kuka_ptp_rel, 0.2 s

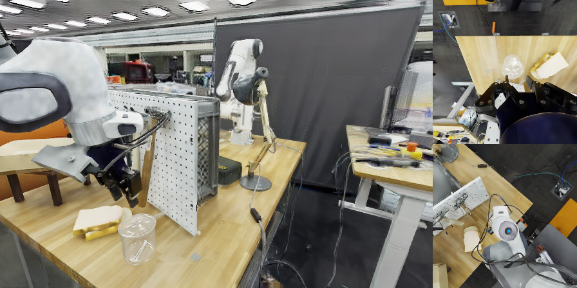R joints -34 -4 28 -159 18 169 -26, 435 -68 186, 23 0 -97, -1 100 0, 52. Camera 150 -471 467, 83 46 -30, 49 -87 3

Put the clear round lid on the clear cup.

PTP_REL {A1 -0.31, A2 -0.03, A3 0.33, A4 0.00, A5 0.12, A6 -0.02, A7 -0.09}
GRIP(51.9)
